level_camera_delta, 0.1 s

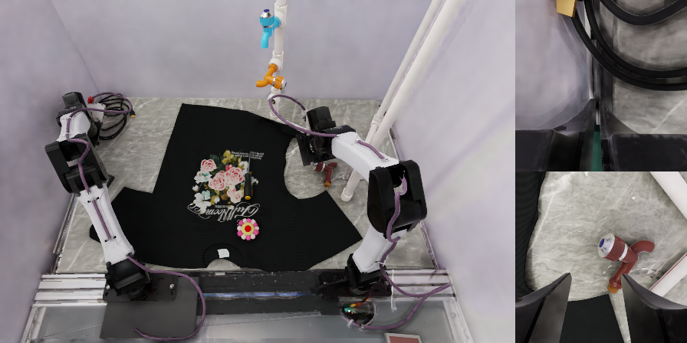R 217 850 581, 0 86 50, 96 -14 23, 56. L -587 937 681, -30 88 37, 95 32 1, 5. Camera 945, 3 85 53, 100 -3 0

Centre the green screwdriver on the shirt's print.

R503514491485484493501 L499444481495500505495
